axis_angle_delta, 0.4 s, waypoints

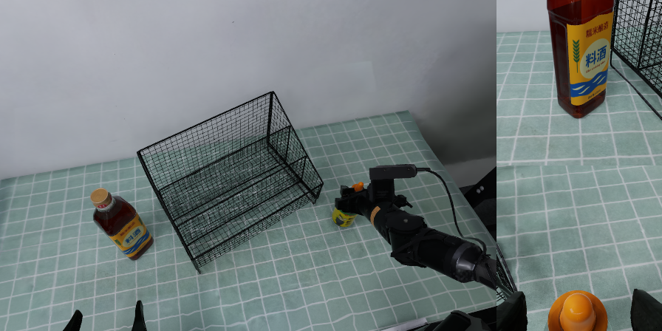R 323 -259 150, 75 -12 -65, -16 -99 0, 59. L 174 285 161, 94 -5 -33, -7 -100 -3, 100. Camera 15 64 790, 55 -12 -83, -22 -98 0

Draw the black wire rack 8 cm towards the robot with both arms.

right position: -1.3 0.3 2.3; rotation: -0.12 0.91 0.41 0.6; gripper: 6.0
left position: 1.3 -0.3 1.1; rotation: 0.05 1.00 -0.05 7.3; gripper: 7.0
